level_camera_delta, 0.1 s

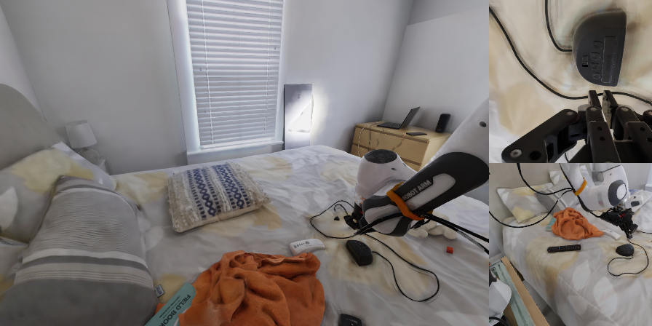R 412 506 558, 20 94 26, -98 19 7, 11. Camera 600, -1 38 92, 100 2 0

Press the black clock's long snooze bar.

R505457485501500500542
